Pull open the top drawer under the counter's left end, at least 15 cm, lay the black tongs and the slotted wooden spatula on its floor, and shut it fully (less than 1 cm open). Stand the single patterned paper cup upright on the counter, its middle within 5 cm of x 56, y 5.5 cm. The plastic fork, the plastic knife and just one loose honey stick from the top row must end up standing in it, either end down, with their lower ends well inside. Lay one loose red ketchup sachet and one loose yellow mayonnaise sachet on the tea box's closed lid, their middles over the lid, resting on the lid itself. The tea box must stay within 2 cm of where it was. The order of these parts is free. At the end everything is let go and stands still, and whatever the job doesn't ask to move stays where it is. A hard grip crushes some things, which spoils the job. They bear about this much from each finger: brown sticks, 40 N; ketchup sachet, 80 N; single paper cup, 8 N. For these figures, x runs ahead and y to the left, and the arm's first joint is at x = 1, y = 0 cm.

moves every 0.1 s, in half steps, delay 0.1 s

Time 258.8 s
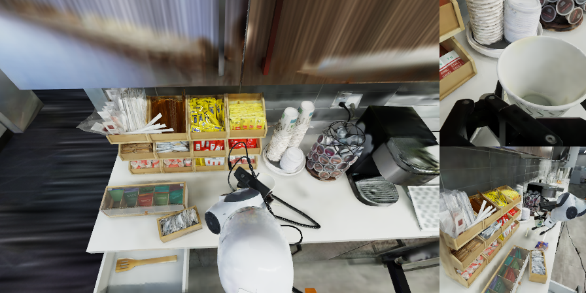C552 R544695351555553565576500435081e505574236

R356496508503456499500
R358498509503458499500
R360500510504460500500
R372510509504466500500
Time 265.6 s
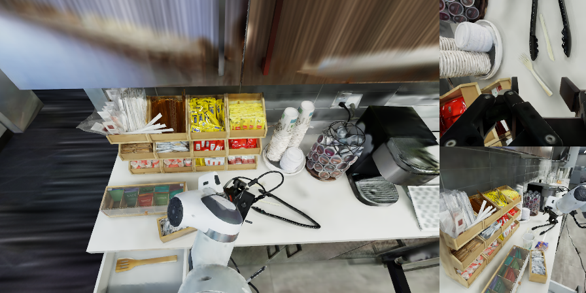C552 R528678334558570542455571446046e497570209

R578546520536622559486
R573554524534624555500
R569560529531626551500
R563564535528626549500
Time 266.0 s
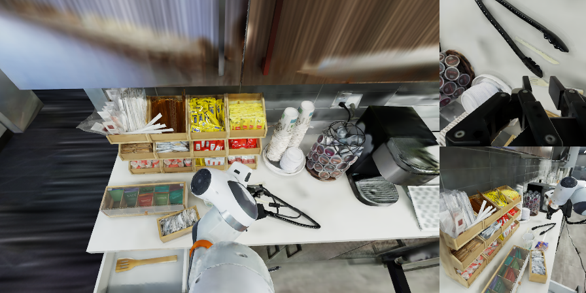C552 R539682333553582522416554502027e500570216

R557568543525624546500
R552570547522622544500
R546572553518618542500
R542574557515616540500
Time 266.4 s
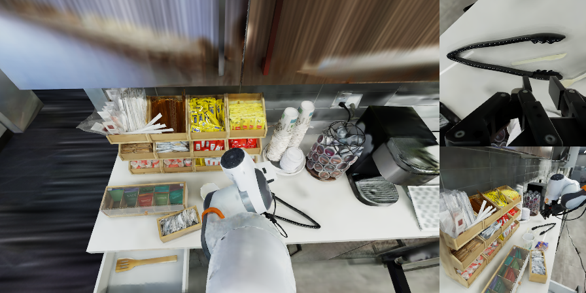C552 R546690335538592507426526562027e504572228

R538574560511614538500
R534576562510612540500
R531576565508608539500
R529576564507606538500
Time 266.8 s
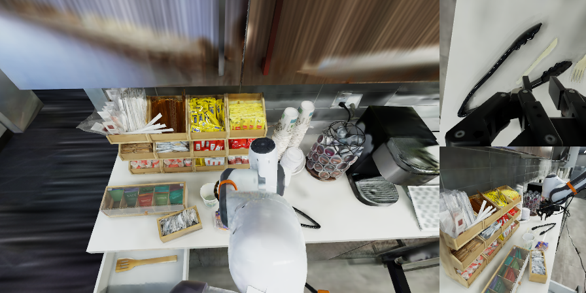C552 R550698341518598501471505596027e509576240

R522602555503588531500
R517626548500568525500
R510628535497542514500
R506618531498522508500
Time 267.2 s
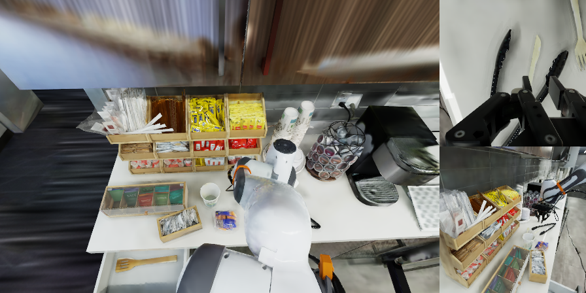C552 R553709347502600501515499599027e514582251

R504584525498510504500
R502552522
R503528520
R502516517
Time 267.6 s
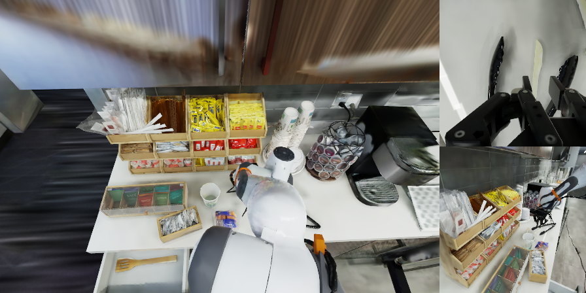C552 R554720348500600500522500598027e516587257

R502516517
R501518514
R500520512
R500518509
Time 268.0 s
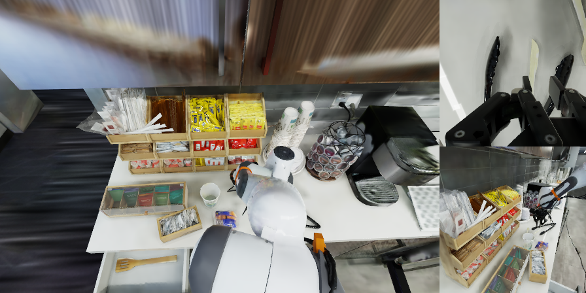C552 R554720349500600501523499597027e517587259

R499512506
R498504504
R497498501
R496494498
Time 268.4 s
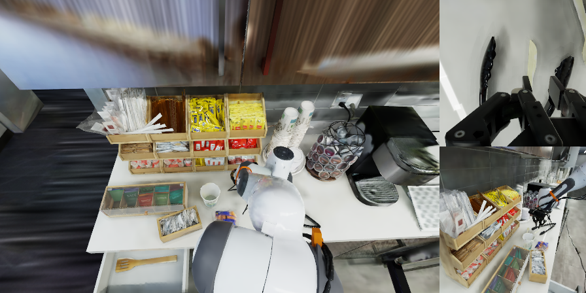C552 R555722350500600500523500597027e517589260

R495494497
R496494495
R497496494
R498496495
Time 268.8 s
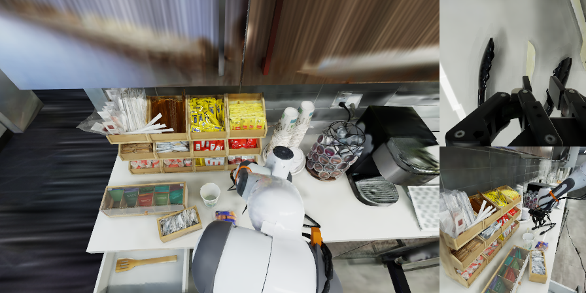C552 R554722351500600500522500597027e517589261

R499496493
R499496493
R499496493
R498504492
R499512490500502500500
R500532488
R501550487500504500500
R503558490
R505562498
R509556505
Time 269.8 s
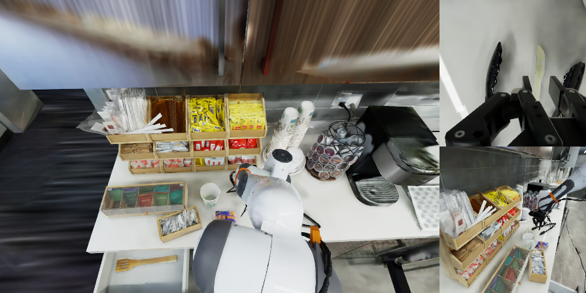C552 R553726348499600498523502597027e517590261

R510546508
R510538510
R510532510
R510528510
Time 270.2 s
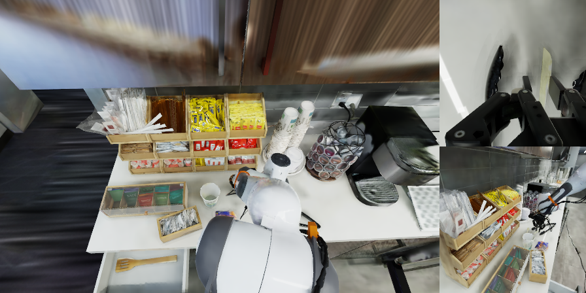C552 R553731348498600498524502597027e518592264

R510526510
R509524512
R509520512
R509518512
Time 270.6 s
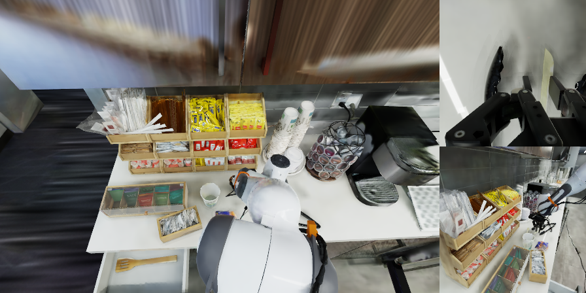C552 R553733348498600498524502597027e518593264

R509516512
R509516512
R509516512
R509516509
R506514506
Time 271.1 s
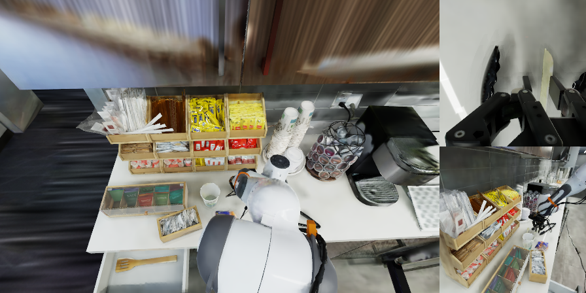C552 R554733349499600500524500597027e518593265

R505512503
R504512500
R504512500
R504512500
R504512500
R504512500
R504512500
R504512500
R504512500
R504512500
R504504500
R504498500
R504498500498502499473
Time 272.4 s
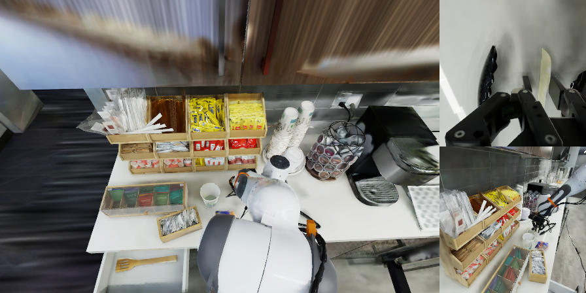C552 R554733349500600500524500597027e518593265

R504498500498502499473
R503498499498502499476
R501492498498500499486
R501492498498500499492
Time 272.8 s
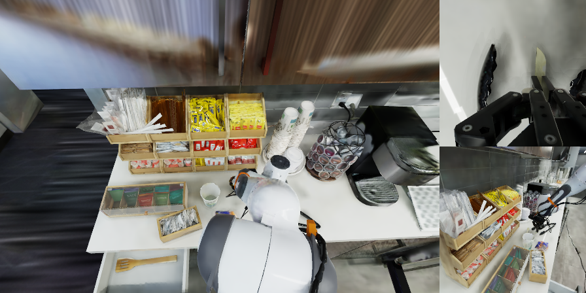C552 R554733349500600500524500597007e518593265

R501492498498500499492
R501492498498500499492
R501492498
R501492498
R499492497
R498492499
R498492499
R498494499
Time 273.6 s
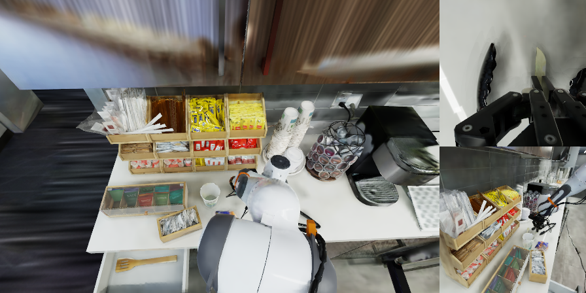C552 R554733349500600500524500597007e518593265

R497494496
R498496495
R499496493
R500496496
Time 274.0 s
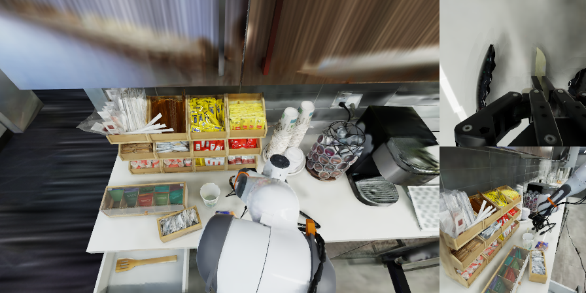C552 R554733349500600500524500597007e518593265

R500496496
R499496497
hold
hold
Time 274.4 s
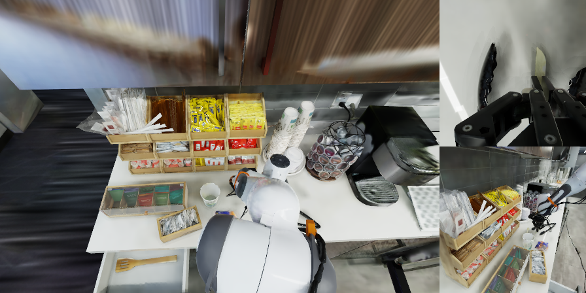C552 R554732349500600499524501597007e518593265

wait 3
R499484497
R499468497
R499432497
R499402497
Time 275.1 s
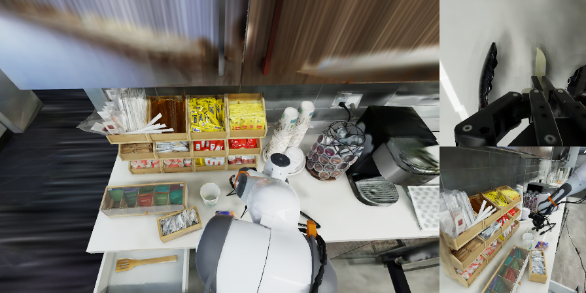C552 R554730349500600499524501597007e518592263

R478374490499502511492
R454356484498504520492
R422352475497506535492
R397352475499506547492
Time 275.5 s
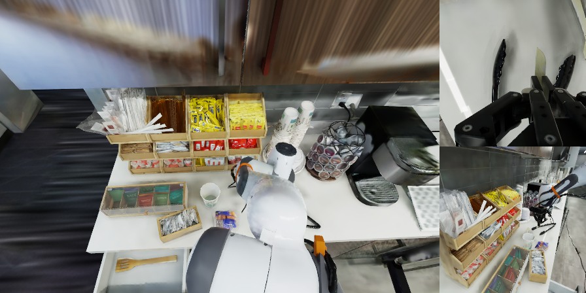C552 R550710346494600496527505596007e515584254

R377360478501504556492
R371366481503502561492
R363378491507500566492
R356388501513498569492
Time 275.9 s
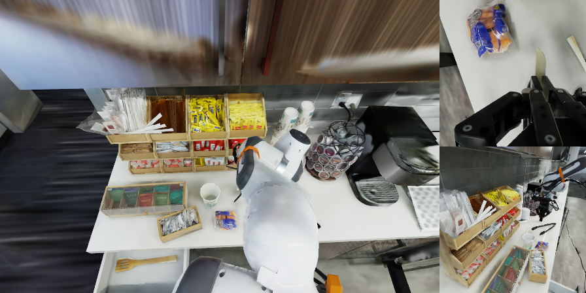C552 R534692342470595495528514595007e512578244

R350402516521498573492
R345412524527498576492
R346432534534498580492
R351448539538498580492
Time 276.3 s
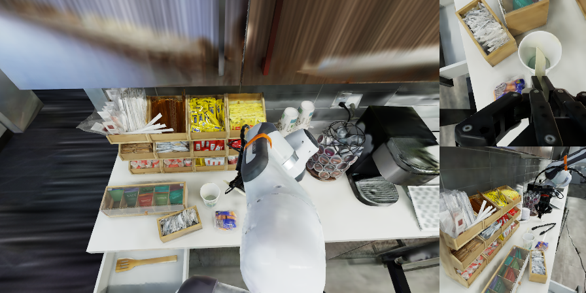C552 R510676342438578501522517596007e510576239

R363464541543500579492
R374476547545502575492
R416516541536502554492
R454552534525504534492
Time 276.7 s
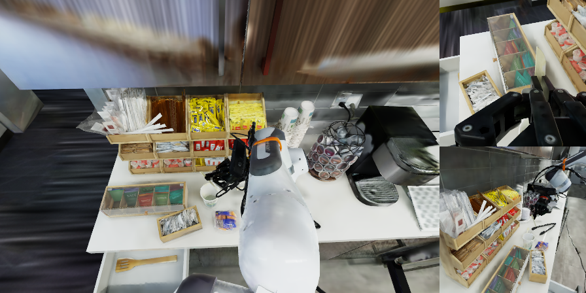C552 R485668347411544512516506599007e511577242

R485574528514504519492
R500578525510506510492
R509582525510506508492
R514586524509506505492
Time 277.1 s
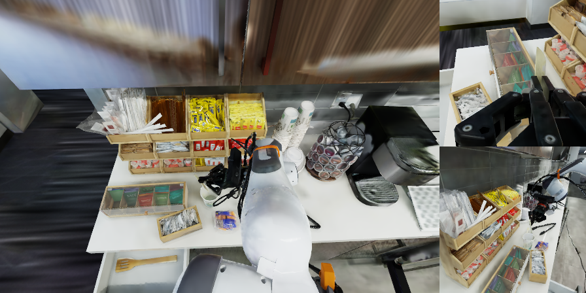C552 R482677347408538512514504599007e513580247

R520592525508508502492
R524598527506508501492
R525596530507510499492
R526594532507508499492
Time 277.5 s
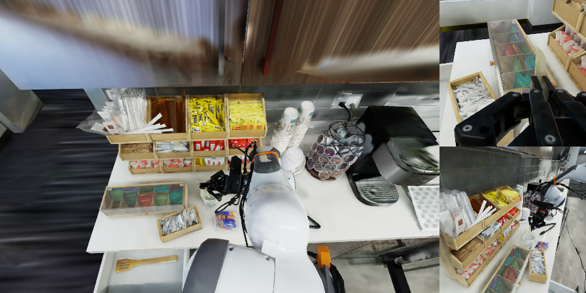C552 R483689345407536511514504599007e516584254

R525584534507508499492
R526574535507508499492
R524562536508508498492
R522552535508510498492
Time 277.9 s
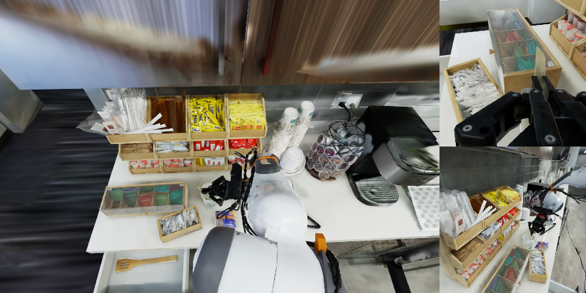C552 R484697345407535511513504599007e518587258

R519538536508510498492
R517530535508508498492
R518524533508508498492
R517522532506508497492
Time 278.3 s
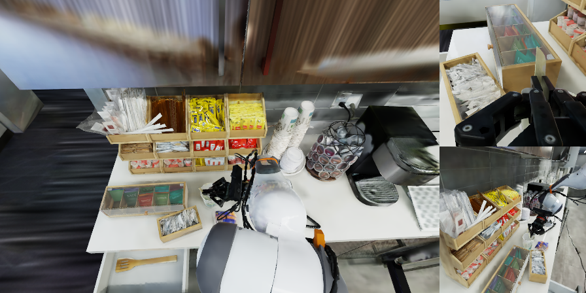C552 R485700345407535512514504599007e519589260

R518522530505508498492
R516522529505508498492
R513520526505508498492
R508516518504504500492
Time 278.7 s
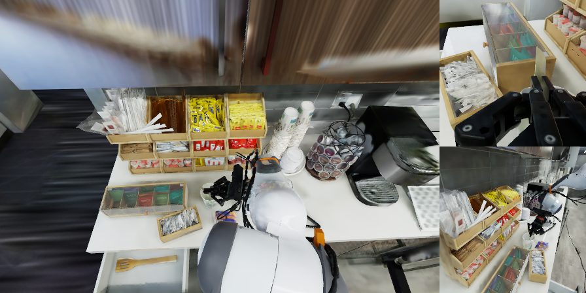C552 R486701348408536514516502599007e519590260

R503508511
R500502504
R497496501
R496494498
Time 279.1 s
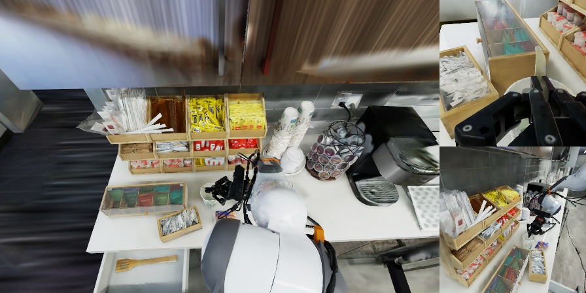C552 R487703349408535516517500599007e520591262

R496496498
R499496497
R499496497
R502496496
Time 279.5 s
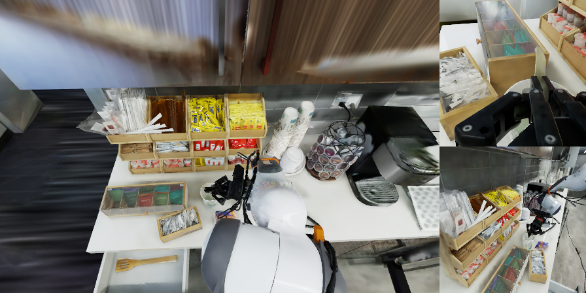C552 R487703350408535516517500599007e520592262

R502496496
R499496497
R499496497
R499496497
R499498497
R499498497
R497500496
R498500495
R498500495
R498500495
R498500495498500499516
R499500497498500499516
R499500497498500499516
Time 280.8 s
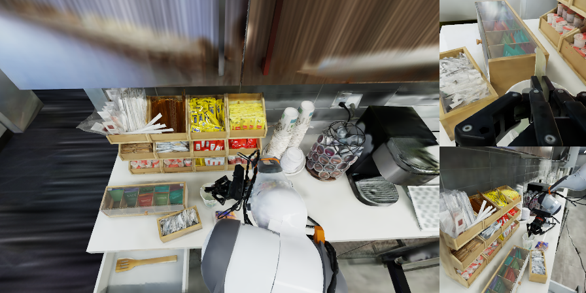C552 R487702349408535516517500599012e520591262

R500500500498500499506
hold
hold
hold
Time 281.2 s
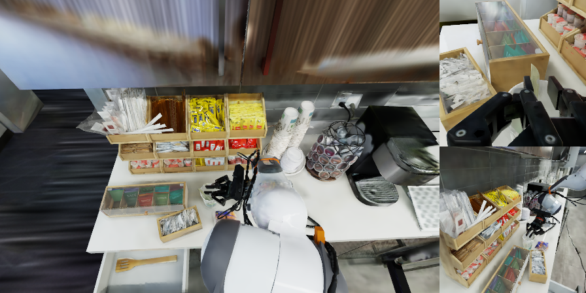C552 R487702349408535516517500599024e520591262

hold
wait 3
R511494497
R521486495
R546462491
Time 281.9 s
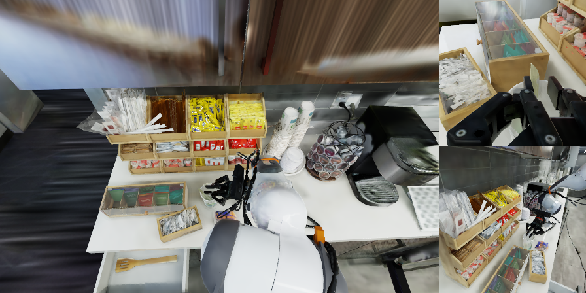C552 R487702349408536516517501598024e520591261

R567438487
R584408480498496495500
R591386475495492488500
R587396470487482465500
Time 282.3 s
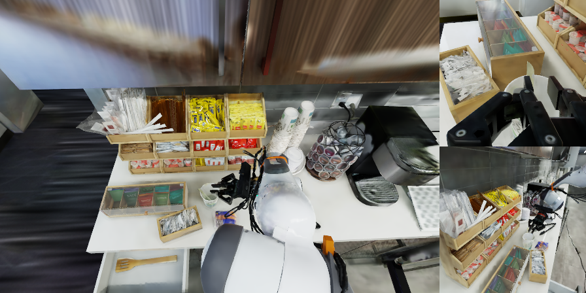C552 R496696348409540516517501598024e520588257

R576414469480472445500
R573444479478466428512
R577470492480464420512
R589510524488468414510
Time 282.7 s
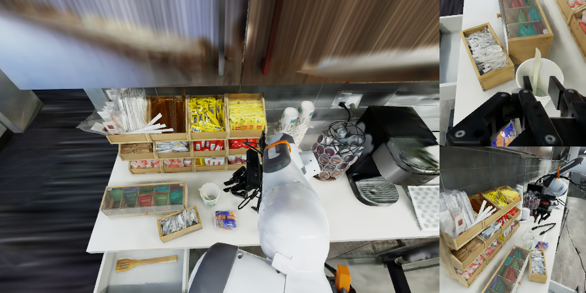C552 R510683343427569498504507600035e515581249

R602542547496468411500
R604578576506470414500
R602602593512470420500
R592622607516470429500
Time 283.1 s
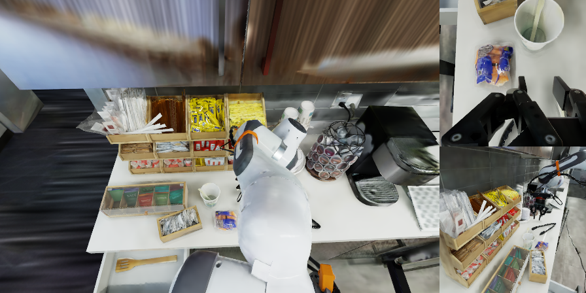C552 R524688351468595493492505600036e511581250

R581636613518470434500
R560648590512476454500
R542656564506484469500
R531638535500490484500
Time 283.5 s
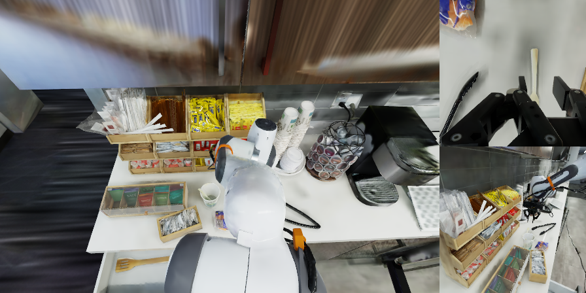C552 R532706364496600501481499598036e509586259

R528616520498494492500
R524576511496496495500
R520544509
R517522507
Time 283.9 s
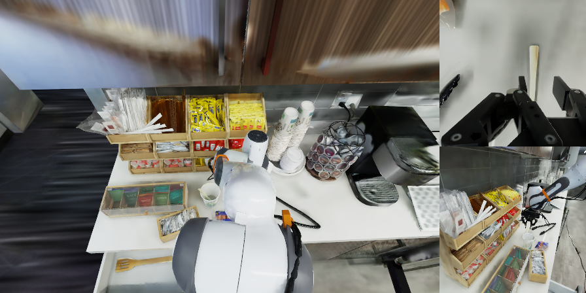C552 R533718366499600501480499598036e509591265

R515516506
R514516503
R513520501496496500500
R512520500
